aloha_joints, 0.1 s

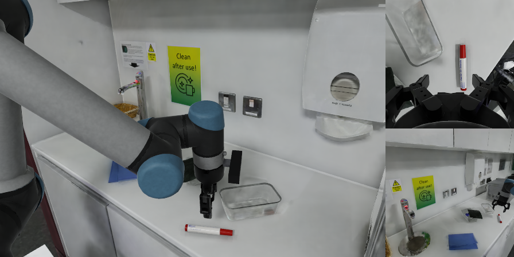R joints -222 -78 120 -135 -80 19, 482 -193 92, 15 9 -98, -86 -49 -18, 85. Camera 45 -556 573, 66 63 -41, 68 -73 -3
[-3.868, -1.367, 2.103, -2.359, -1.399, 0.331, 1.00]

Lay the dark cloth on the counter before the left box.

[-3.886, -1.268, 2.151, -2.603, -1.198, 0.443, 1.00]
